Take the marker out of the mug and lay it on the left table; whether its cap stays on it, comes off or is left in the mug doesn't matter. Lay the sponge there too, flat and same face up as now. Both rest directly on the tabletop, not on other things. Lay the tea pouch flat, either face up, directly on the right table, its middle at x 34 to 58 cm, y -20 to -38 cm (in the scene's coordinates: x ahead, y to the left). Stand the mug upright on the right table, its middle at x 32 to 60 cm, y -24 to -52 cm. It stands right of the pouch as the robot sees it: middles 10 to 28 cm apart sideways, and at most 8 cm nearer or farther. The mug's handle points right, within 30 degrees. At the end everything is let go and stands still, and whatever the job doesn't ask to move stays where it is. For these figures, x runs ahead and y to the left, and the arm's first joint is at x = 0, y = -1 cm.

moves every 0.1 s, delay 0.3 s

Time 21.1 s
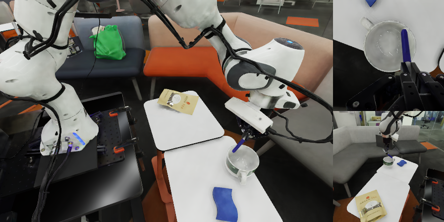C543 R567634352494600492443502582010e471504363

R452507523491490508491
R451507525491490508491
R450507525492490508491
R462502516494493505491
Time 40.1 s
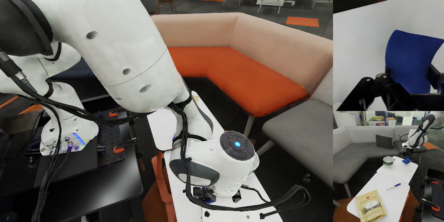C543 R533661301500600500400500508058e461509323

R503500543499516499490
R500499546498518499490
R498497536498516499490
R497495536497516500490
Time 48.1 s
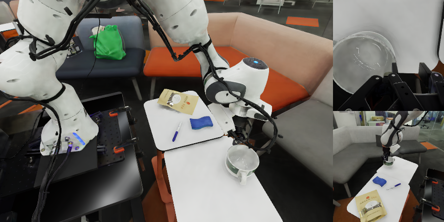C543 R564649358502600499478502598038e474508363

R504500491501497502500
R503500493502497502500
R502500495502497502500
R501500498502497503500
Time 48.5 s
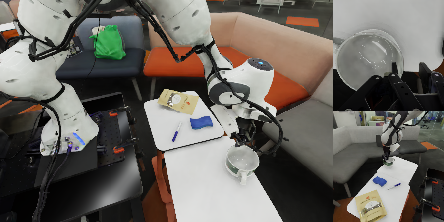C543 R566649355502600499478502598038e474508362

R500500501502497503500
R500500503502497503500
R499500503502497502500
R499501503502497502500
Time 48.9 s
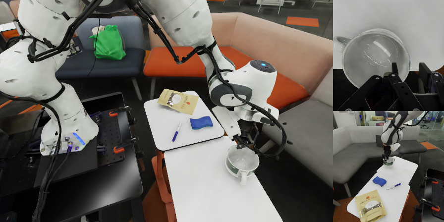C543 R566649353502600499478502598038e474509361

R499500503502498502500
R500500503
R501500503
R501500502
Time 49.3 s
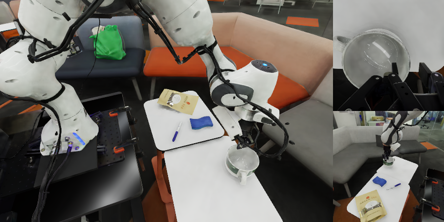C543 R566649354500600499476501597038e475509361

hold
hold
hold
hold
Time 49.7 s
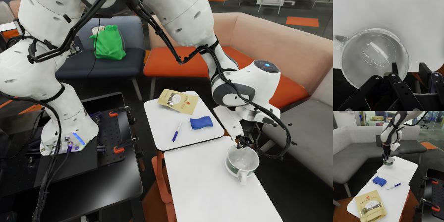C543 R566649354500600500476500597038e475509360

hold
R500513501
R500525502
R501532501
R503534501
R506527500
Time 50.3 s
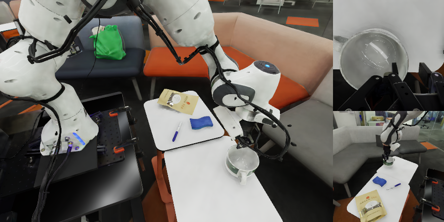C543 R565652355498600501476499597038e476512360

R507519499
R507510499499500497500
R507504499499500497500
R507500499499500497462
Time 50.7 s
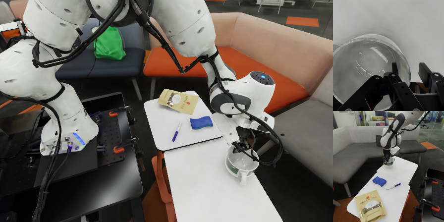C543 R565660355497600501476499597038e478516360

R506499499499500497462
R505500499499500497466
R504500499499500497474
R502501499499500498483
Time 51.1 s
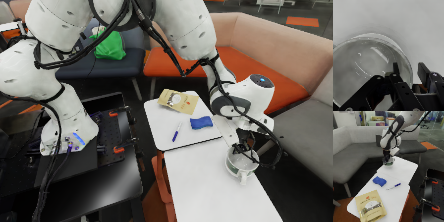C543 R565660355498600501476499597026e479517360

R500501500500500499493
R500501500500500499494
R500501500500500499494
R500501500500500499494
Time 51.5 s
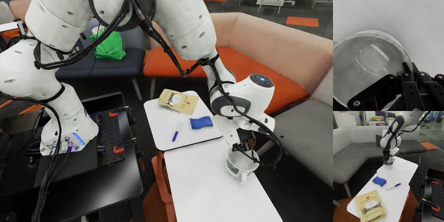C543 R566660355499600501476499597007e479517360

R499502500
R498502500
R498502500
R498502500
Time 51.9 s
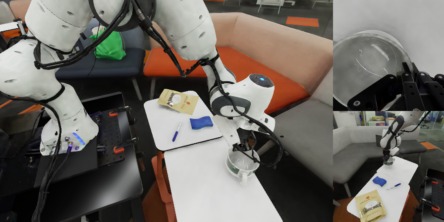C543 R567660355500600501476500597006e479517360

R498498500
R498495500
R497486500
R497476500
R497465500
R496456501
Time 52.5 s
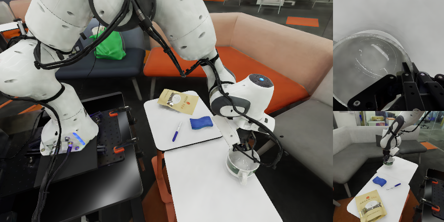C543 R567659355501600500476500597006e479516360

R495459501
R494464501
R492472501
R491478501500500503495
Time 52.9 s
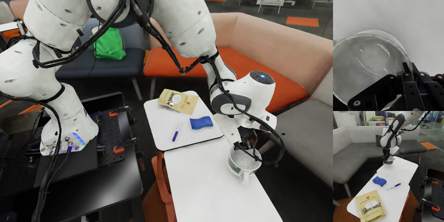C543 R569655354502600500476500597006e478515360

R491481500500500503495
R492481500500500503495
R494482500
R496485500
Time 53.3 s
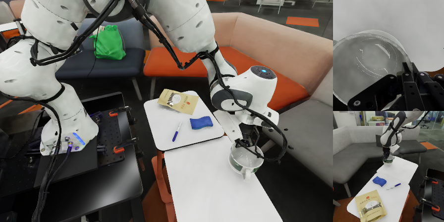C543 R568653354502600501476500597006e476512360

R497491500
R498498500
R499503499
R500505499
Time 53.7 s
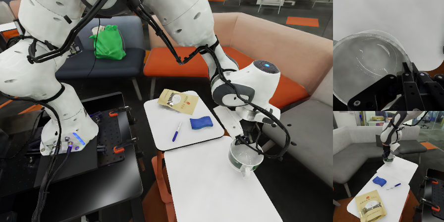C543 R567647355500600501476499597006e475509360

R502505499
R504504499
R504503499
R504503499
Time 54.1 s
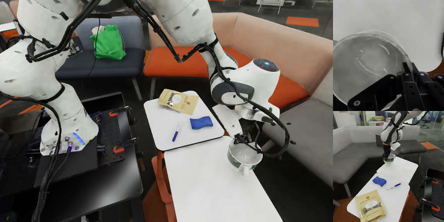C543 R565647355499600501476499597006e474508360

R504503499
R504503500
R505503500
R505502500
R505501500
R504501500
R502500500
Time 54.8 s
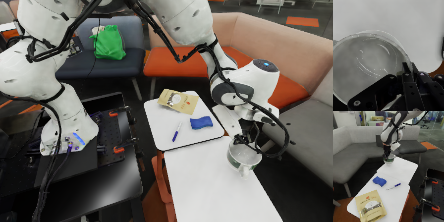C543 R566648355500600501476499597006e474509360

hold
hold
hold
hold
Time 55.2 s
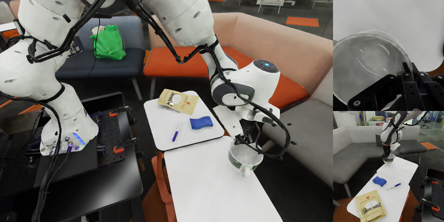C543 R567648355500600501476499597006e475509360

R499500485499495500495
R498500470499490500495
R497501456500486500495
R497501447501483500495
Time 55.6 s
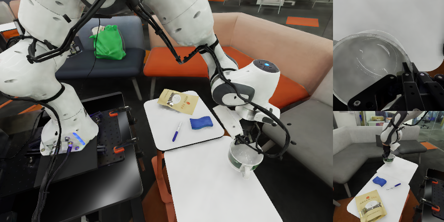C543 R567648354500600500475500597006e475509359

R497502446501482500495
R498502449502481500495
R499502453502480500495
R499502458502480501495
